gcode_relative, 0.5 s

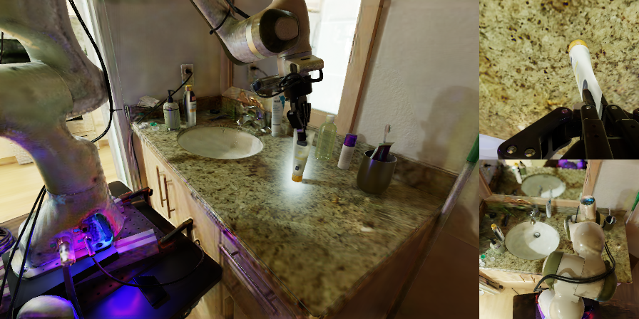R 502 -273 143, 5 -24 -97, 98 19 0, 7. Camera -90 -573 384, 66 60 -45, 68 -73 2

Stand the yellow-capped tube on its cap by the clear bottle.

G91 G1 X0.8 Y0.1 Z27.8 A0.0 B0.0 C0.0 S0.0
